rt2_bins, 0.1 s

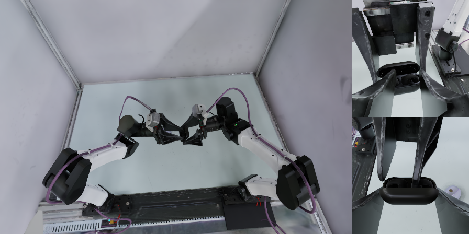R 213 -48 231, -4 98 -18, 100 4 -1, 68. L 202 -29 262, -12 -98 13, -99 12 -2, 32. Camera -186 2 956, 56 -3 -83, -7 -100 -2

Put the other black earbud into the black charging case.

0 128 128 128 128 128 128 175 128 128 128 128 128 128 161
